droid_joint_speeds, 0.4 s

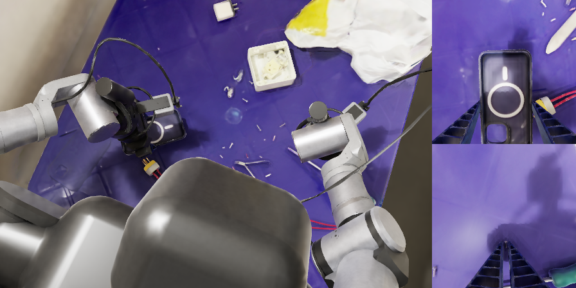R joints -50 -12 46 -37 -24 53 -26, 453 -168 12, 32 -14 -94, -41 -91 0, 10. L joints -19 55 -47 -95 52 46 103, 312 239 60, 22 -27 -94, -77 -64 0, 78. Camera 52 -35 1284, 23 9 -97, 37 -93 0

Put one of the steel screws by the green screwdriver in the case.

[-0.08, -0.05, 0.23, 0.04, -0.23, -0.05, 0.05, 1.00, -0.59, -0.45, -0.33, 0.71, 0.48, 0.08, 1.18, 0.32]
